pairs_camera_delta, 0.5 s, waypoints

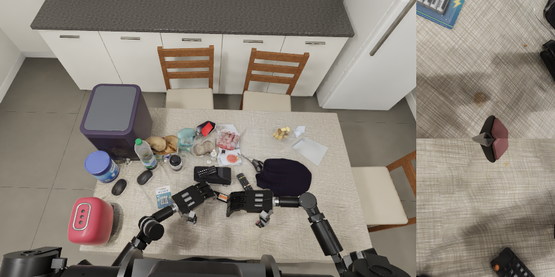R 234 426 1255, -53 85 -1, -40 -24 88, 112, tips -36 86 165, 53 205 223, 48 232 198, 56 246 162. L -63 393 1280, 74 62 24, -13 49 -86, 115, tips -32 -93 163, 49 -213 208, 46 -239 182, 46 -257 150. Camera 1371, 0 -47 -88

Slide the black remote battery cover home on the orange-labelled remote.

R: position x=+0 y=-1 z=-1 rotation rx=+0.0 ry=+0.0 rz=+0.0 thumb thumb_x=+0 thumb_y=+0 thumb_z=-1 index index_x=+0 index_y=+0 index_z=+0 middle middle_x=+1 middle_y=+0 middle_z=+0 ring ring_x=+0 ring_y=+0 ring_z=+0 | L: position x=+4 y=+6 z=+8 rotation rx=-0.1 ry=-0.1 rz=+0.0 grip=+1 thumb thumb_x=+1 thumb_y=+0 thumb_z=+1 index index_x=+0 index_y=+1 index_z=-1 middle middle_x=+6 middle_y=+4 middle_z=-4 ring ring_x=+1 ring_y=+0 ring_z=+0
